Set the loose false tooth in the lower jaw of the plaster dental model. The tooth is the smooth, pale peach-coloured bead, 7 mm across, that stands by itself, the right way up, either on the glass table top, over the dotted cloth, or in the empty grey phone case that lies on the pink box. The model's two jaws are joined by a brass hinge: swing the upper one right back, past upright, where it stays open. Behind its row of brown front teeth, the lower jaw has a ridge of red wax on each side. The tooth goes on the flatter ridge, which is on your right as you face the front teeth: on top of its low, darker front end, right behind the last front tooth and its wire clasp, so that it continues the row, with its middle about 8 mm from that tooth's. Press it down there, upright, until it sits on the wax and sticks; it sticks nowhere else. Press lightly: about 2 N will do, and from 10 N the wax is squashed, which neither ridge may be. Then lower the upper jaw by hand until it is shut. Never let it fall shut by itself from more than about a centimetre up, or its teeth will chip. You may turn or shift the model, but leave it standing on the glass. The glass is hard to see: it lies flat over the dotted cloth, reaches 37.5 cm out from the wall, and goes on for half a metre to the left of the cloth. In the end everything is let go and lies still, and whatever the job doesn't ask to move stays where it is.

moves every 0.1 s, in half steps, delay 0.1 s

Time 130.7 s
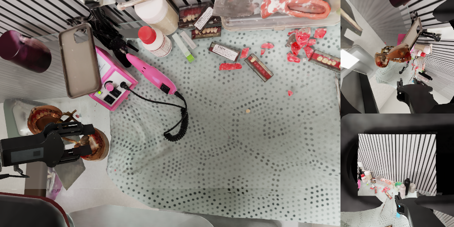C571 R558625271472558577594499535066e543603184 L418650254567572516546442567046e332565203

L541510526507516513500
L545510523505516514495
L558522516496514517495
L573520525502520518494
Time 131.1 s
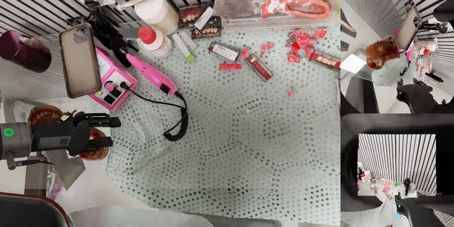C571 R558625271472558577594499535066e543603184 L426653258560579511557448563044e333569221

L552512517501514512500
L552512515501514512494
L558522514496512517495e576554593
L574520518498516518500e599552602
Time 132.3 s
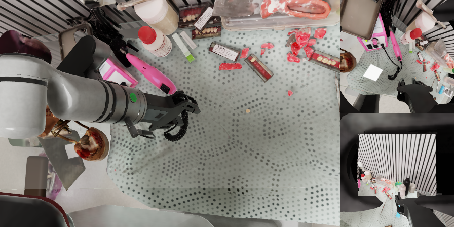C571 R558625271472558577594499535066e543603184 L459665267526597500584478550031e383586266

L554508494499508512495
L550510495499508514494
L553516505500504520494
L566512495502508516494
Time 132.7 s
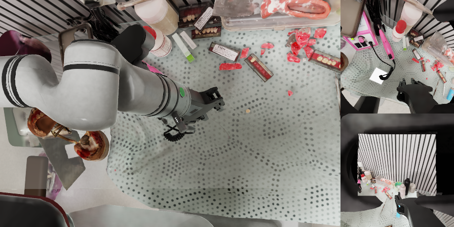C571 R558625271472558577594499535066e543603184 L470669269513599500587488547024e404585267

L550510493499508514500
L529504493499506508500
L521508494501502506500e542476494
L518516498501502506500e539476492
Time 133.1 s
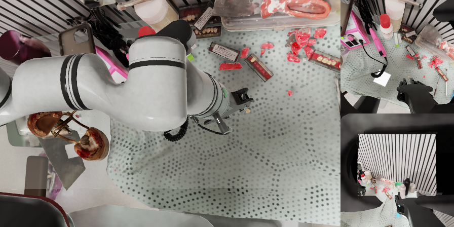C571 R558625271472558577594499535066e543603184 L476670268506600500590495544021e418582265

L520514500500502504500
L516512496498502504500
L514510495
L514506495500502502500
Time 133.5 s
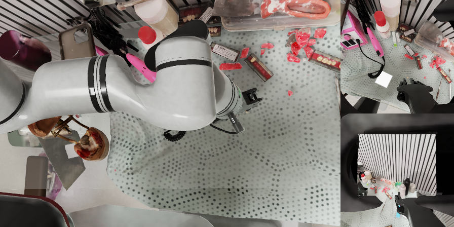C571 R558625271472558577594499535066e543603184 L479673269502600500590498543021e425579263

L512506497e523482494
L512506497e523480494
L512504503500500502500
L508504503
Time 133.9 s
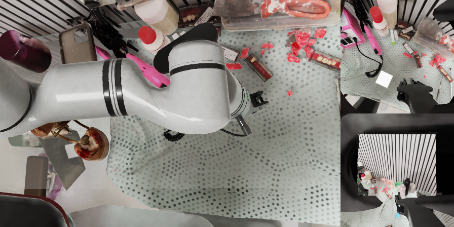C571 R558625271472558577594499535066e543603184 L480675269501600500590499543021e429577261

L507504493
L503502494
L504500498
hold
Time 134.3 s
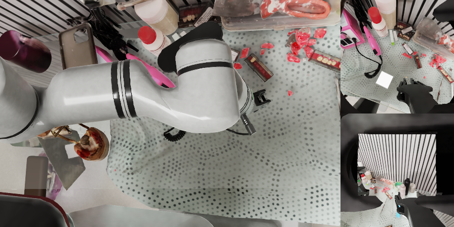C571 R558625271472558577594499535066e543603184 L481675269500600501591500543021e431577260

L504500498
L504498496
L502498498
hold
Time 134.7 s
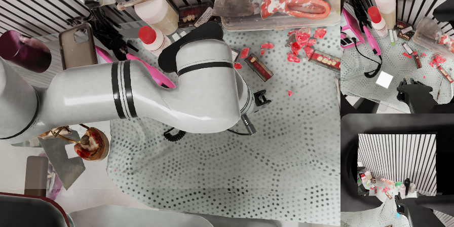C571 R558625271472558577594499535066e543603184 L481675268500600500591500543021e431577260

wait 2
L498510502
L498520502
L496524500
L496516498
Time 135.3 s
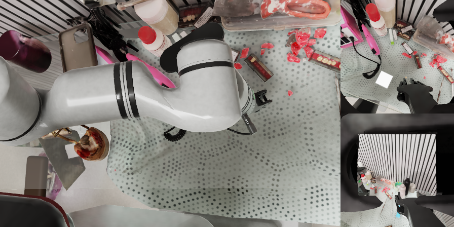C571 R558625271472558577594499535066e543603184 L481678269500600500590499543021e431577259

L498512498
L500512500
L500510500
L500508500
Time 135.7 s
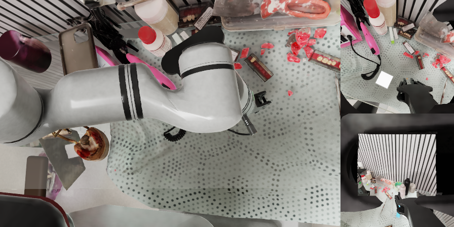C571 R558625271472558577594499535066e543603184 L481680269500600500590500543021e432577259

L498508500
L500510500
L500510500e514488495
L502506500
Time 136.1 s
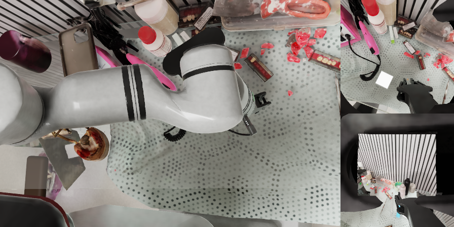C571 R558625271472558577594499535066e543603184 L481682268500600500590500543021e433576259

hold
hold
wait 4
L500502500
L500504500
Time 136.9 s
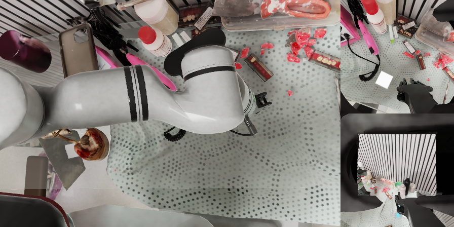C571 R558625271472558577594499535066e543603184 L481682269500600500590500543021e434575258

hold
hold
L498502500
hold
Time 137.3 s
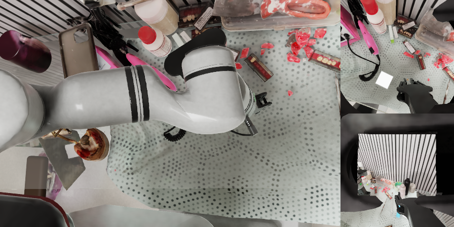C571 R558625271472558577594499535066e543603184 L481682269500600500590500543020e434574258

hold
hold
L500500500500500500495
L500498500500500500495
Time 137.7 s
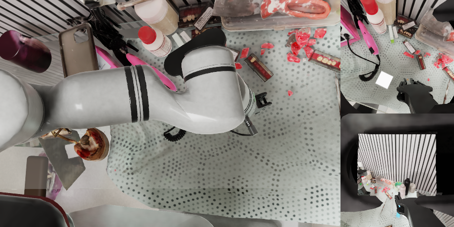C571 R558625271472558577594499535066e543603184 L481682269500600500591500542019e434574258

L500498500500500500495
L500498500500500500495
L498498500500500500495
L498500500500500500495
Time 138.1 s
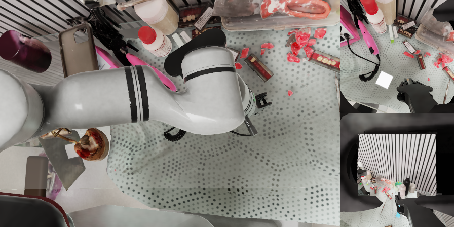C571 R558625271472558577594499535066e543603184 L481682268500600500591500542012e434574258

L500500502500500500495
L500500502500500500495
L500500498500500500495
L500500496500500500495
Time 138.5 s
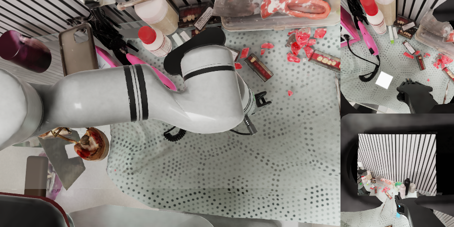C571 R558625271472558577594499535066e543603184 L481682269500600500591500542006e434574258

L500500500500500500495
L500500504500500500495
L500500502500500500509
hold
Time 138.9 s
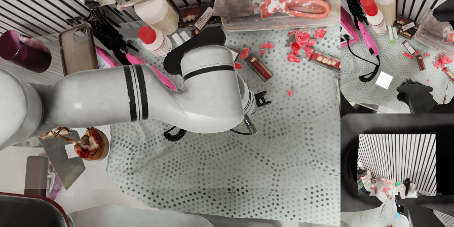C571 R558625271472558577594499535066e543603184 L481682269500600501591500542006e434574258

hold
hold
hold
L500474498
L498448498
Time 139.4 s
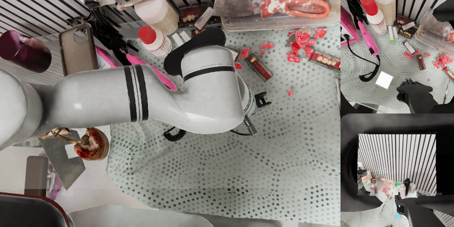C571 R558625271472558577594499535066e543603184 L481681268500600500591500542006e433573259

L472450503
L443466498
L450482501
L452488505
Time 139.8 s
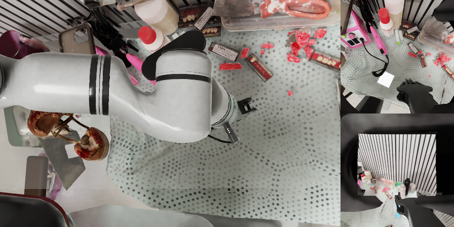C571 R558625271472558577594499535066e543603184 L474674265500600499591500542006e427566266

L439494494
L427496492
L456496501e452510519
L456496499e447520516
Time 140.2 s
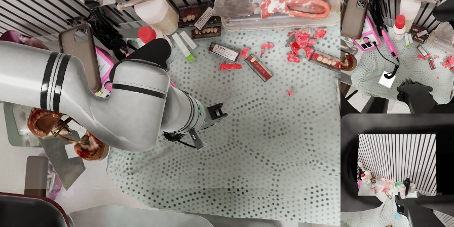C571 R558625271472558577594499535066e543603184 L462672263500600500591500542006e416563272

L441498490
L424498488
L452498499
L453496497e446520506
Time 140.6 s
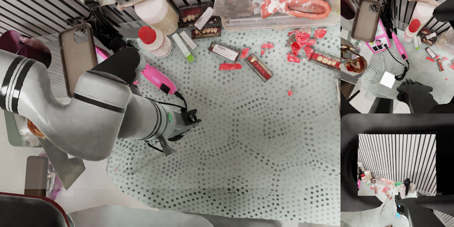C571 R558625271472558577594499535066e543603184 L451672260500600500591500542006e406564274

L443496490e430528503
L424500486
L451498495
L451498495
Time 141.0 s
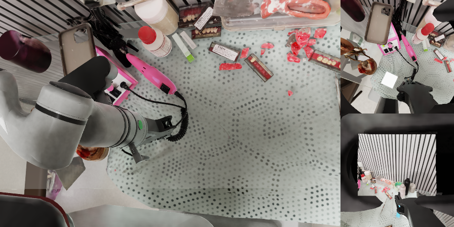C571 R558625271472558577594499535066e543603184 L439671258500600500591500542006e393568274

L441496490e431522491
L424498486e416530483
L451500493
L451500493
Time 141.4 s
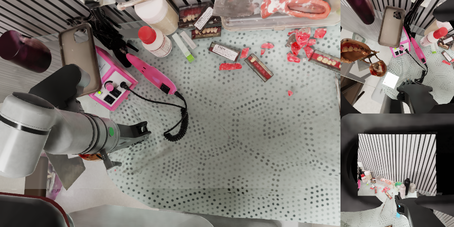C571 R558625271472558577594499535066e543603184 L429671255500600500591500542006e382570273

L443498490
L434498487e429516471
L451498493e437524470
L459500492
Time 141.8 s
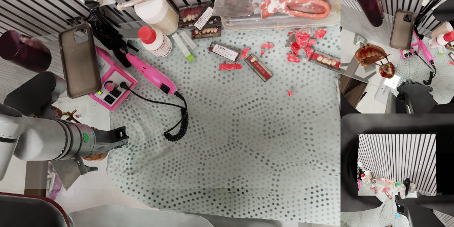C571 R558625271472558577594499535066e543603184 L418670252500600500591500542006e370571269

L467498493
L472498497
L476500497e470514479
L482500498e471520477
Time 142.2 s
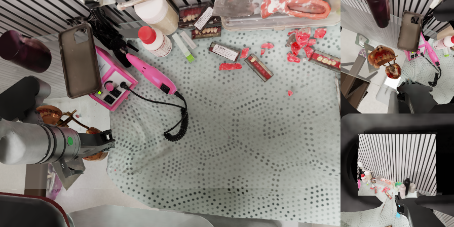C571 R558625271472558577594499535066e543603184 L413670251500600500591500542006e364571266

L483502496
L488500497
L488500499
L488500497
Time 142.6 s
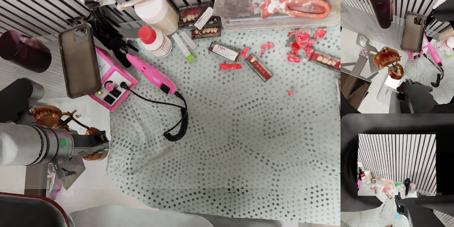C571 R558625271472558577594499535066e543603184 L410670251500600500591500542006e360574263

L488500497e484510486
L492500497e486512485
L496500498
hold
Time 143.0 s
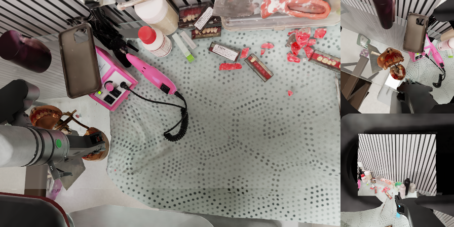C571 R558625271472558577594499535066e543603184 L408670250500600500591500542006e358574261

hold
hold
L490502505500504500500
L483502508500508500500
L479506510
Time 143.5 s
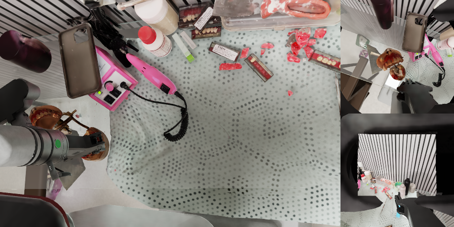C571 R558625271472558577594499535066e543603184 L408670251501600500592499540006e357574260

L481508508
L485508506
L488506505e489510487
L492508503e493516487
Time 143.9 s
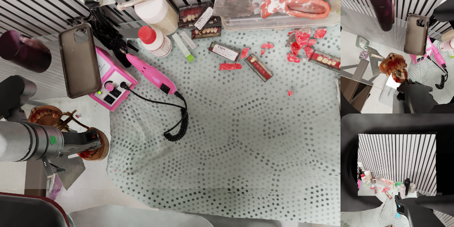C571 R558625271472558577594499535066e543603184 L405671252500600500592500538006e354573258

L496510500
L500510500
L498510500
L500510500
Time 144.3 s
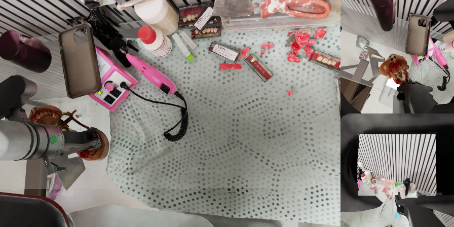C571 R558625271472558577594499535066e543603184 L404672253500600500592500539006e353575257

L500506500
hold
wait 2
L498502498
L498502496
